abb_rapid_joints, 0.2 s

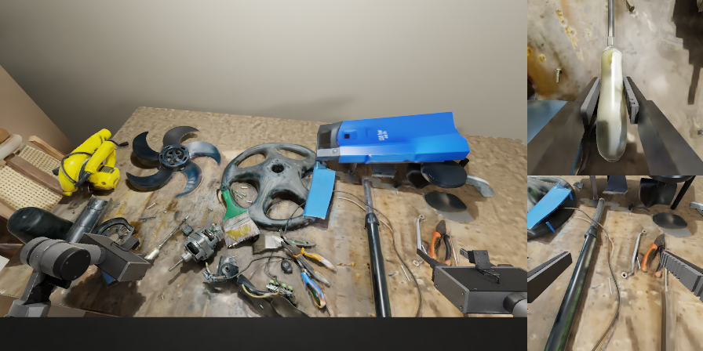R joints 64 -69 -68 -138 28 65 2, 395 -411 173, 77 -3 -63, -2 -100 2, 92. L joints -79 -85 104 -127 -7 92 12, 448 347 23, 35 -19 -92, -48 -88 0, 24. Torso joints 577. Base. Camera 144 1 731, 66 1 -75, 0 -100 -1
T_ROB_R: MoveAbsJ [63.9,-69.3,-67.9,-137.8,27.6,64.7,2.1], vmax, fine, tool0;
T_ROB_R: g_MoveTo 92.0;
T_ROB_L: MoveAbsJ [-78.5,-85.1,104.1,-127.3,-7.1,91.8,11.5], vmax, fine, tool0;
T_ROB_L: g_MoveTo 24.0;
Set_torso [577.0];
Set_base [0.0,0.0,0.0];

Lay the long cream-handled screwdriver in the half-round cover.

T_ROB_L: MoveAbsJ [-79.7,-85.1,104.3,-129.5,-7.6,95.0,10.8], vmax, fine, tool0;
T_ROB_L: g_MoveTo 0.0;
